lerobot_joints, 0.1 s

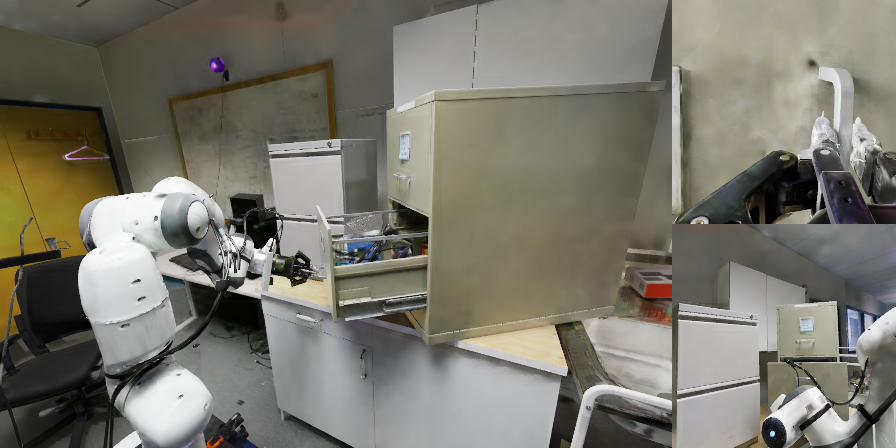R joints 0 0 30 -131 -80 100 36, 551 30 220, 49 -83 -25, -18 19 -97, 12. Camera -153 -537 639, 80 54 -26, 54 -84 -6
{"j1.pos": -0.3, "j2.pos": -0.4, "j3.pos": 29.6, "j4.pos": -131.5, "j5.pos": -79.8, "j6.pos": 100.2, "j7.pos": 36.3, "grip.pos": 14}

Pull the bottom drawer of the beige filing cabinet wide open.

{"j1.pos": 3.3, "j2.pos": -3.5, "j3.pos": 33.2, "j4.pos": -134.9, "j5.pos": -75.2, "j6.pos": 96.9, "j7.pos": 38.8, "grip.pos": 0}
